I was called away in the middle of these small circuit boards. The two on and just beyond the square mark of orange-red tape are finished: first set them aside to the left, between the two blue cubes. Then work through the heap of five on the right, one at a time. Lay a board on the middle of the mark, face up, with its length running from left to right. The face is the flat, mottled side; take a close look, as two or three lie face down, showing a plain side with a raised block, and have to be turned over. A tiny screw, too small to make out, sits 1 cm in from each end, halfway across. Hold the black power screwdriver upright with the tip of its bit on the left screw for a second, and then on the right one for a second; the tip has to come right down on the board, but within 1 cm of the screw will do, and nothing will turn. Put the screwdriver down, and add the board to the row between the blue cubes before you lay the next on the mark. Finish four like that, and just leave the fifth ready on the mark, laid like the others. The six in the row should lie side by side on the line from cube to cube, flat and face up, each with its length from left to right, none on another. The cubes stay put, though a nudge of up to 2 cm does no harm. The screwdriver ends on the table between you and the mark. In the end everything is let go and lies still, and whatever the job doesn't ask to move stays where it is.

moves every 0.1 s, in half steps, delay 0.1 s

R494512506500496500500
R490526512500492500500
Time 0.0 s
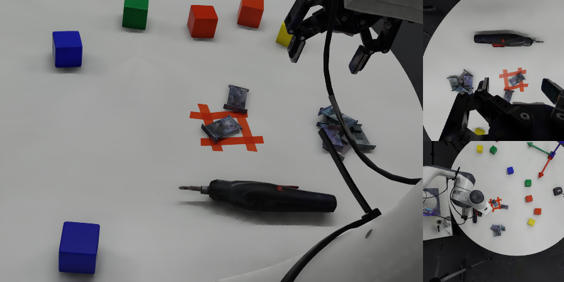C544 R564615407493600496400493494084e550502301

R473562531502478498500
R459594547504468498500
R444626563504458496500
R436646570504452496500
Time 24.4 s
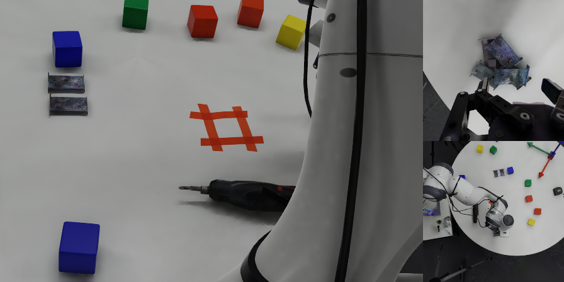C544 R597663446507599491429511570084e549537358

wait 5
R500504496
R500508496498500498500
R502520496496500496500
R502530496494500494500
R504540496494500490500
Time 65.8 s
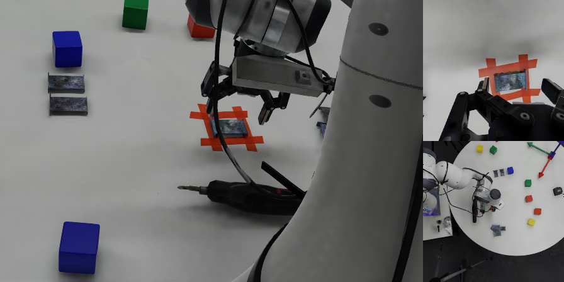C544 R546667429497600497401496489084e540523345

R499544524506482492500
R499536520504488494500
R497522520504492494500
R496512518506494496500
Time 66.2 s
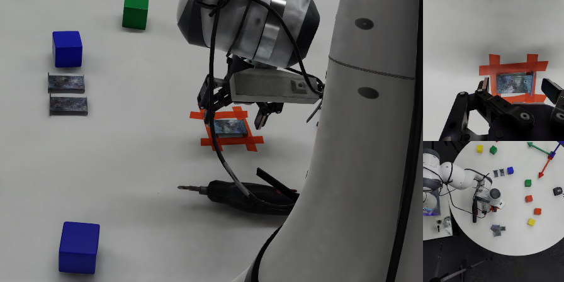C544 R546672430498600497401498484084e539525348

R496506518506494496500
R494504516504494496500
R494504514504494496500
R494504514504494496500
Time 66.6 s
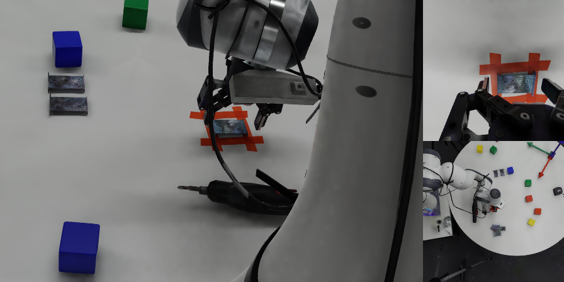C544 R546672431499600498401498484084e539526349

R494504512504496496500
R496506508
R498504504
hold
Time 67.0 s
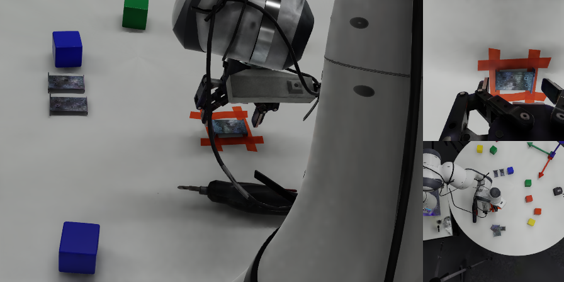C544 R545673432500600500402500482084e538526349

R504500500
R504498500
R504498500
R504498498
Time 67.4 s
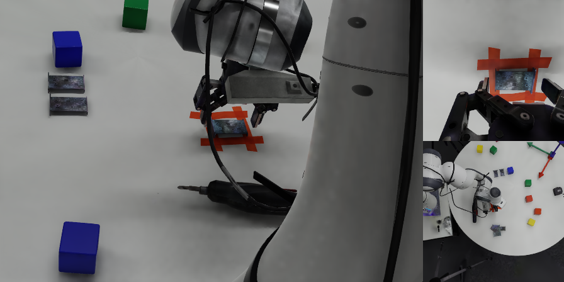C544 R545673432500600500402500481084e538527349

hold
hold
hold
hold
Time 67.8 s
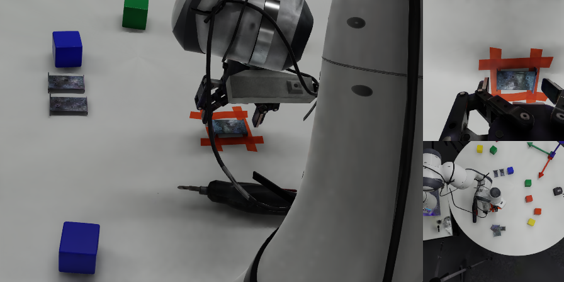C544 R546673433500600500402501482084e538527349

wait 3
R500500498
R498502498
R498504498
R498508498
R498510498
R498510498
R498508500500498502460
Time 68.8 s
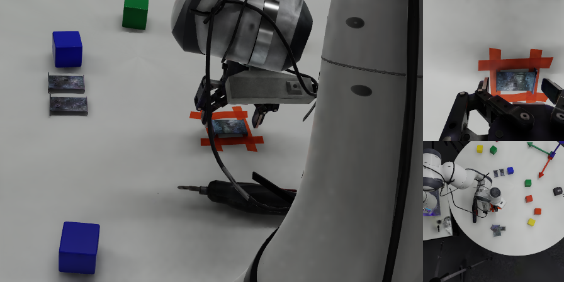C544 R545673432501600500402501482084e538527349

R496506500500498502460
R496504502500498502460
R496504502500498502460
R496502502500498502460
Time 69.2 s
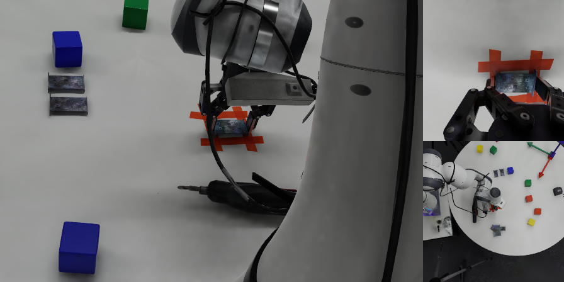C544 R546674432501600499402501482064e538527350

R496502502500498502460
R496502502500498502460
R498502502
hold
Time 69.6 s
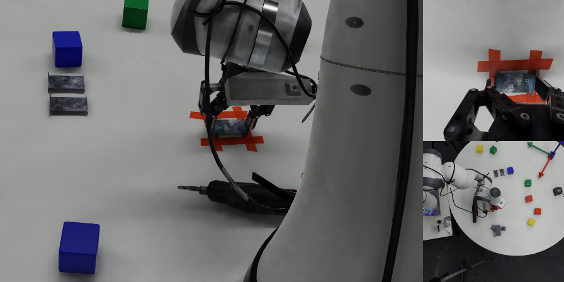C544 R545674432501600500402500482064e538527350

hold
hold
R500488500
R500474500
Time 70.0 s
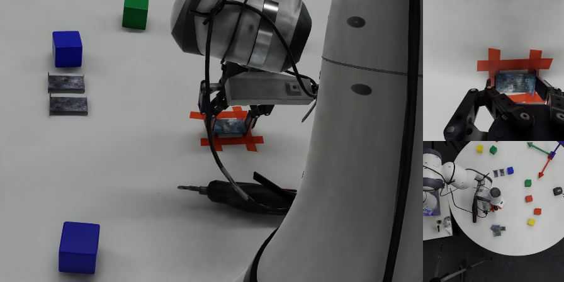C544 R545674432500600500402500481064e538527350

R494442500
R490410498
R458406485
R429414474
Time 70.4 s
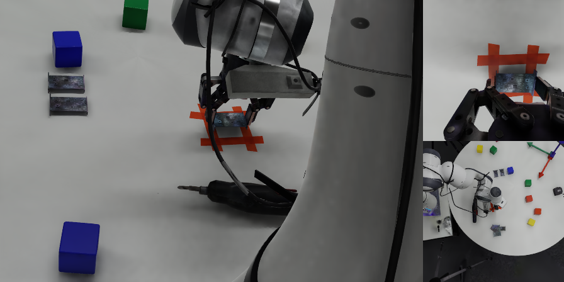C544 R543668434499600501402499480064e537525347

R387440459
R357464444496504496490
R342480436496504496490
R338486436496506496490
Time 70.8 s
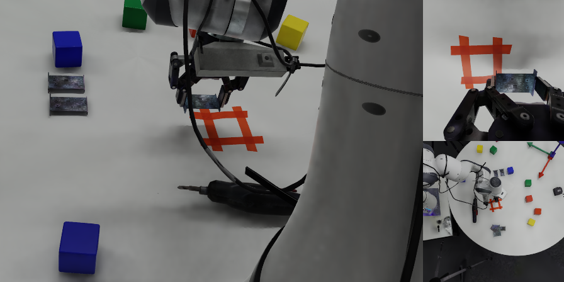C544 R527663432498600501402499480064e533522343

R344484440498506496490
R349482444500506496490
R355482448500506496490
R357484454500506496490
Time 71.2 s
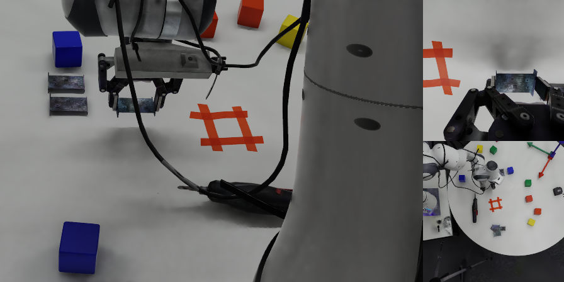C544 R496663424498600499402498480064e524521339

R379492465500506496490
R401504475500506496490
R444526487500506494490
R476544497500504494490
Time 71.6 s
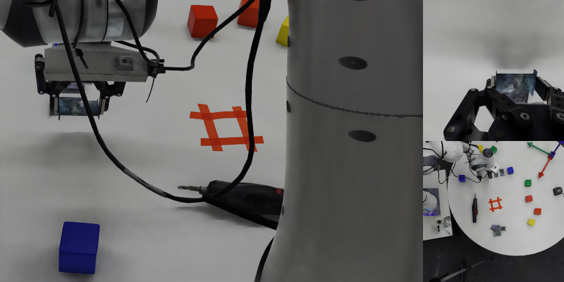C544 R478663418498600500402498480064e517523338

R498554504500504494490
R504554508500504496490
R502542508502504496490
R500528510
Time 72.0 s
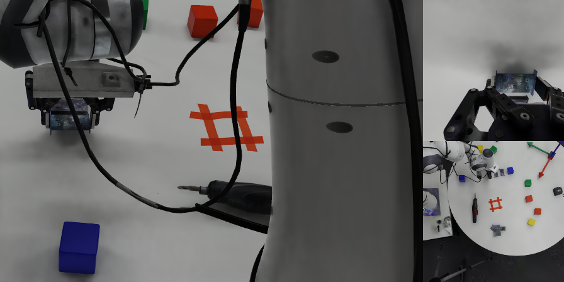C544 R477671417499600499402499480064e515526340

R500512508
R498500508
R500498506
R500498504
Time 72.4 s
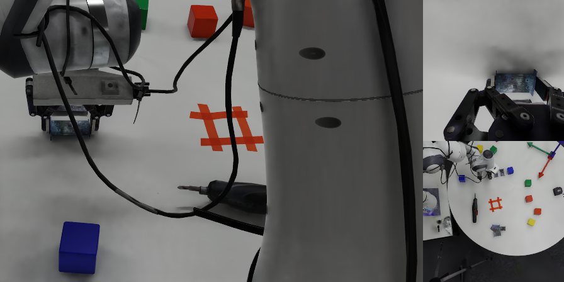C544 R477674418499600499402499480064e514528342

R500498504
R500498504
R500498504
hold
hold
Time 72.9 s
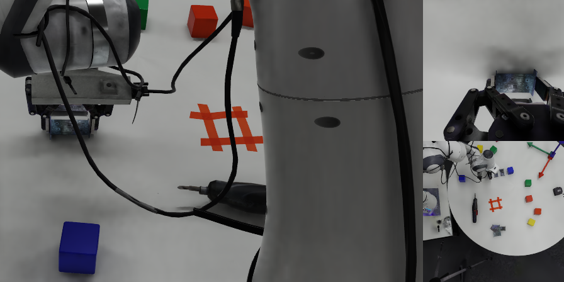C544 R477674418500600500402499482064e513528342

hold
hold
hold
R502498498500500500521
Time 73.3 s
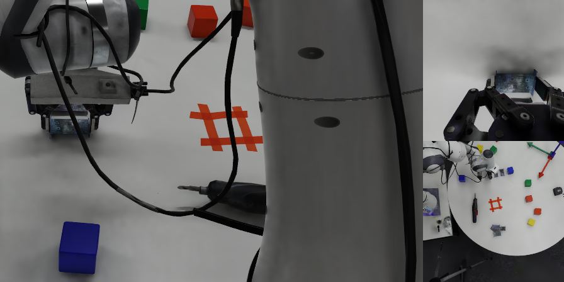C544 R477674418500600500402500482064e513528342

R502498500500500500521
R502498500500500500521
R502498500500500500515
R502498498500500500507
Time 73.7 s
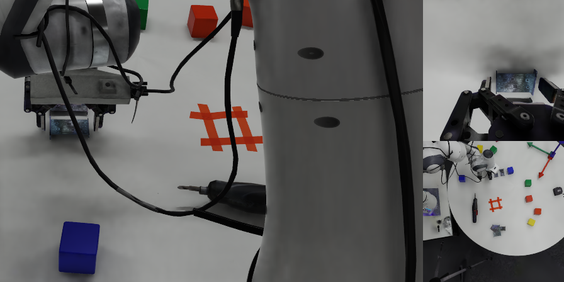C544 R477674419500600500402500482081e513528342

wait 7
R500484498
R500468498
R506436498498502500500
R512406498498504500500
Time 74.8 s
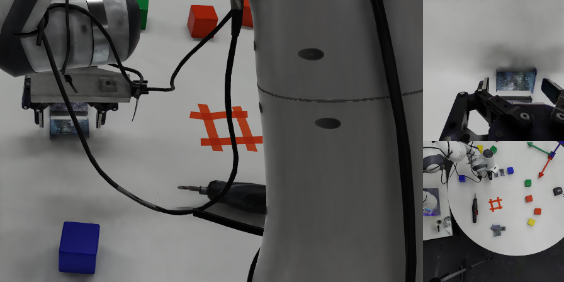C544 R477672419500600501402500482084e514527341

R546410501494516500500
R576424504492528500500
R620452509488544502500
R648476514484556504500
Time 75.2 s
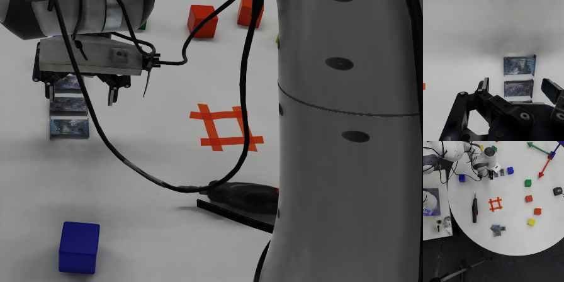C544 R483661422500600500400500491084e518522338

R666490520484564506500
R667494524484566506500
R663494524484566506500
R655492526482566506500
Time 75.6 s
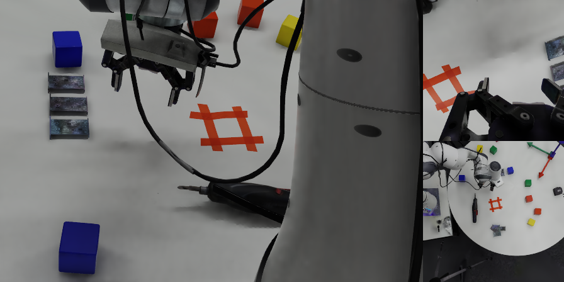C544 R509659427498600494402499522084e525521339

R649490532482568508500
R647492538484568508500
R649498544484568506500
R651504548484568506500
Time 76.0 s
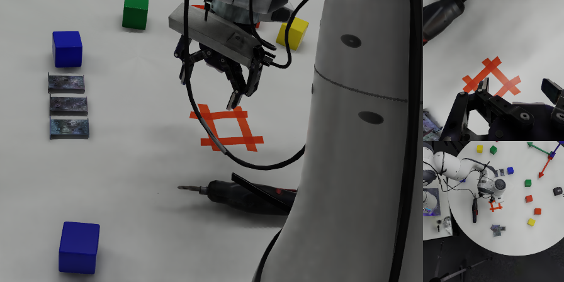C544 R538656432492599489419500558084e534522343

R651508550484568506500
R653510554484566506500
R655512554482566506500
R655512556482566508500
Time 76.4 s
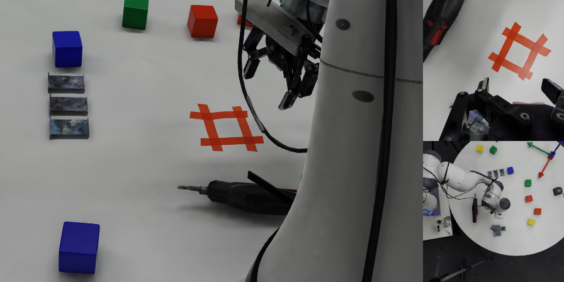C544 R560655437486598487440502580084e541526348

R655512558484568508500
R656512560484568508500
R639518556484560506500
R621522551486552506500
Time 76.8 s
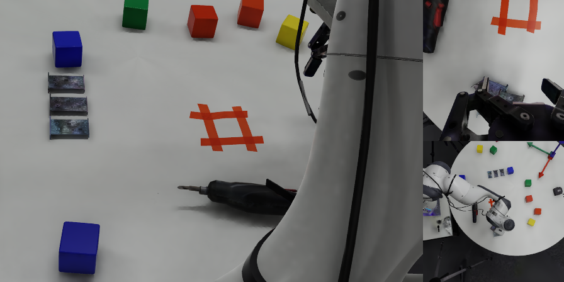C544 R584654443480597487471507595084e550534356

R579538542490536506500
R545552533492522504500
R517552524494512504500
R504546518494506504500
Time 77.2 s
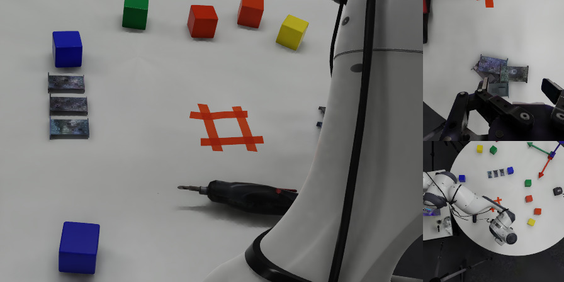C544 R598659447477596487489511599084e557544361

R498530514496504506500
R500518510498504506500
R500508508498504506500
R500506506498504506500
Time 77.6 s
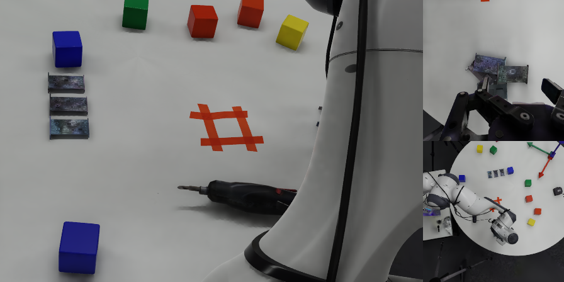C544 R598662448477596486489512599084e558547363

R500506504498504506500
R500508504498502506500
R502508504
R502508504
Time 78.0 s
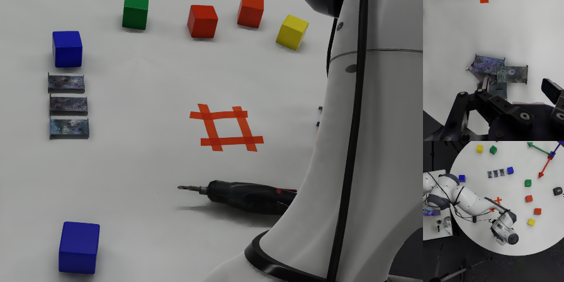C544 R598662448476596485490513599084e558548363

R500504504
hold
R496498502
R496498500
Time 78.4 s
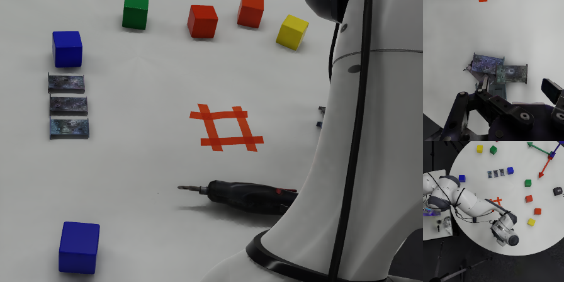C544 R598663449474596485490512599084e560549364

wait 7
R500502496
R500504496
R498514494
R498524494
R496534492
R496544494
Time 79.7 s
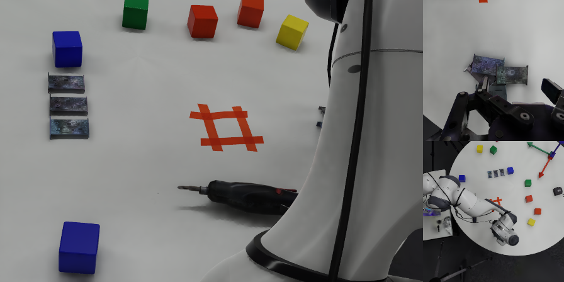C544 R598664448474595485490513599084e560550364

R496546498
R498546500
R500536502
R500528502504500498500
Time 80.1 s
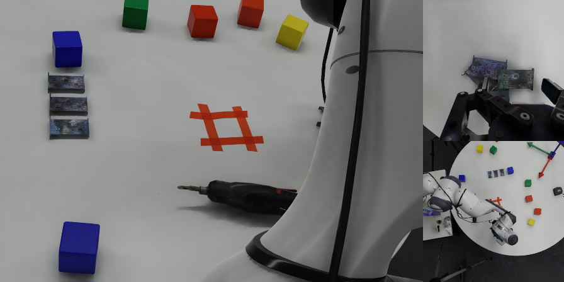C544 R597670447474595484491514599084e560552365

R502516504
R502510504
R502508504
R502508504
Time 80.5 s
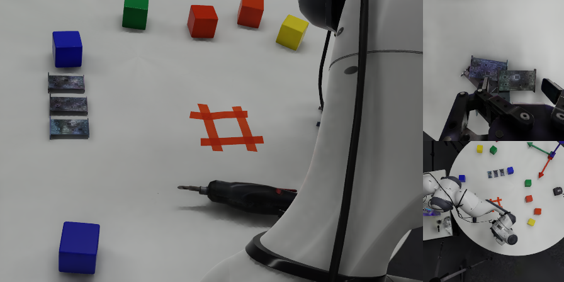C544 R597671447474595484491514599084e560553365

R502508504
R500506502
R500504502502498500460
R500502500500498500460
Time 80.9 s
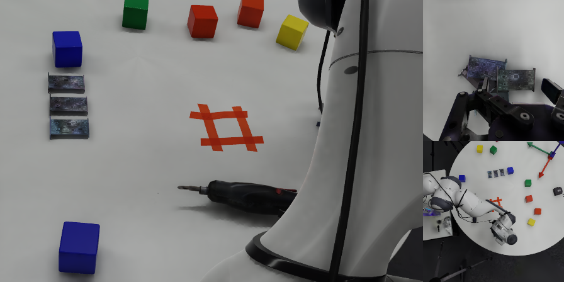C544 R597672447474596485492513599084e560553365

R500500500500498500460
R500500500500498500460
R500500500500500500460
R500500500500500500460
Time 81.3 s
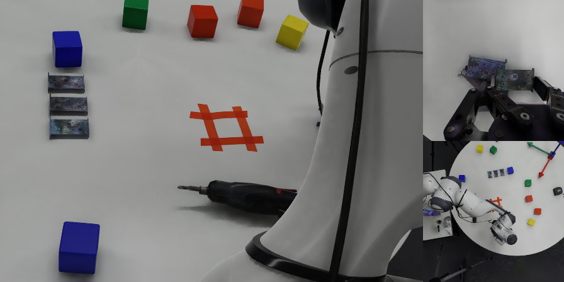C544 R597672447474596485491513599063e559553365

R500500500500500500460
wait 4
R500494500
R500488500
R500470500
R500450500
R496436498500496500490
R492426494498494500490
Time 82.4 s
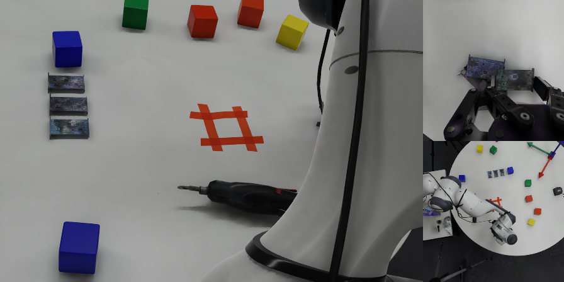C544 R597670448475596486491512599063e559552365

R470436481498474502490
R451450469498454502490
R421470458500428502490
R397482449500410504490
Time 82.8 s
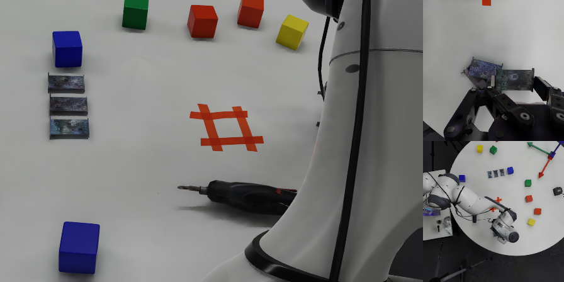C544 R593663449476596485476509597063e557547363

R383490447502398504490
R383490449504392504490
R385490449506390504490
R389488447508388504490
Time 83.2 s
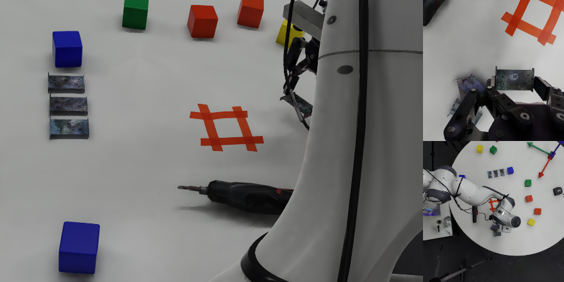C544 R574664444484596475431507572063e549542361

R391486447508388506490
R393486447508388506490
R403488451506396504490
R413490456506404504490
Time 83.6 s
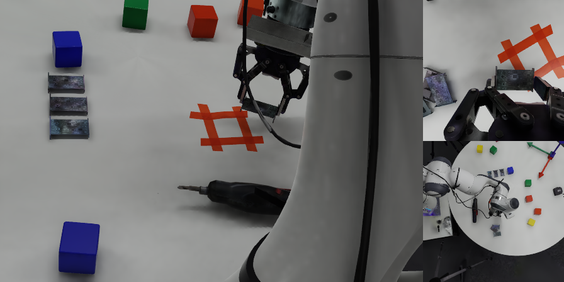C544 R556666439495596473403502523063e541536358

R441498464506428502490
R465506471504448502490
R491514480504470500490
R506518488502484498490
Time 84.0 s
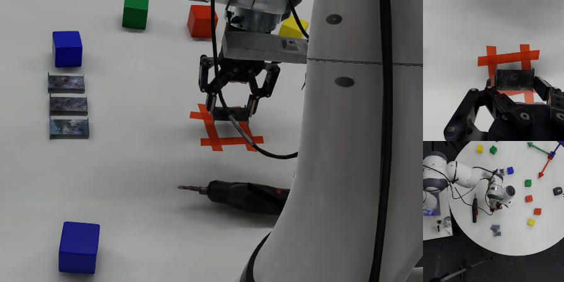C544 R544668434502597475401499487063e537533355

R512512494502492498490
R512508500502494496490
R510504502
R508500504
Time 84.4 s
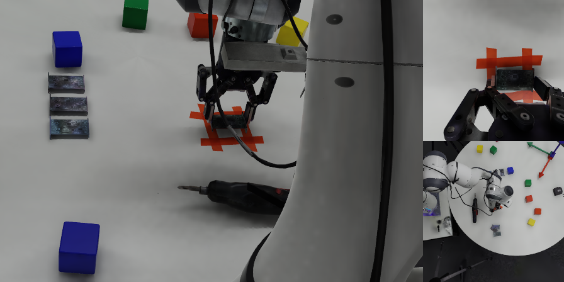C544 R544671433503597476401499483063e537533355

R508500504
R508498504
R508498504
R506498504
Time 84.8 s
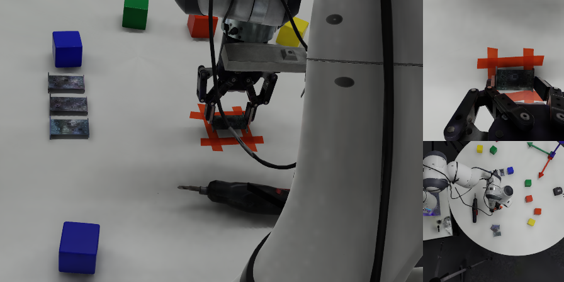C544 R545671433504597476402500482063e537533355

R504498504
hold
hold
hold
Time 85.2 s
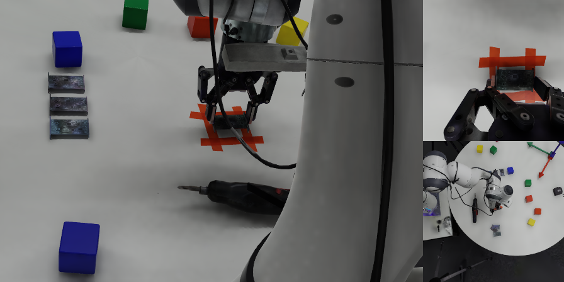C544 R545671433505597476402500481063e537533355

hold
hold
hold
hold
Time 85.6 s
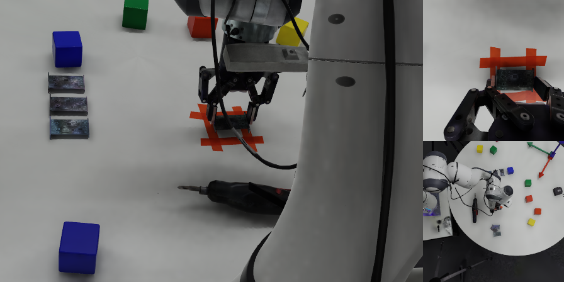C544 R545671433505597476402500481063e537533355

hold
hold
hold
hold
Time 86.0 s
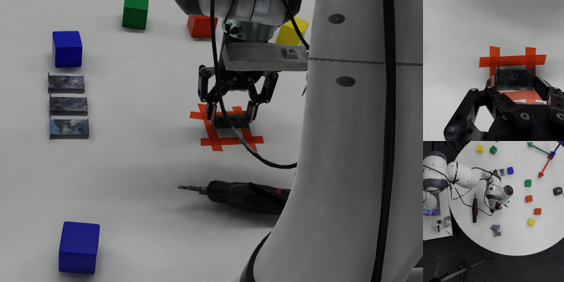C544 R545671433505597476402500482063e537533355

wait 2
R500502498
hold
R500506500
R498510502
R498514502
R498518504
R498518506
R500518508
R500514508
R500512508
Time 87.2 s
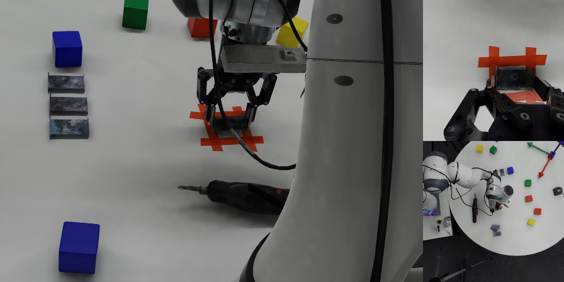C544 R545672433505597476402500481063e537534355

R500510506500502502521
R500508506500502502521
R500508506500502502521
R498506504500500500516
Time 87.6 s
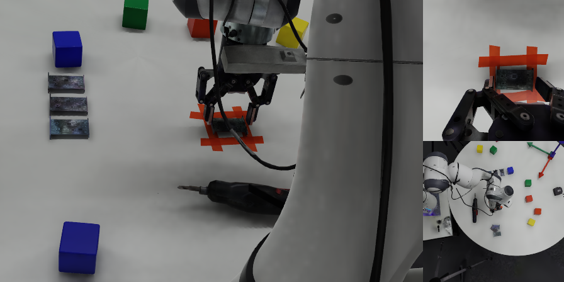C544 R545672434505597476402500482073e537534356

R496506504500500500507
R496504502
hold
hold
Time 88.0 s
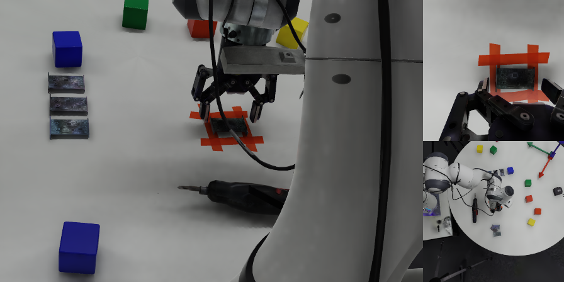C544 R545673434505597476402500482084e537535356

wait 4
R498484498
R498470498
R500438496500502502500
R500406490498504502500
R503402470494522504500
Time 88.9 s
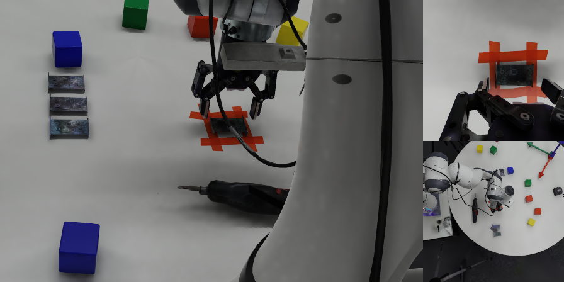C544 R545671435504597477402500482084e537534355

R507408452490536508500
R512436426484560512500
R517462402480578515500
R519480388476590517500
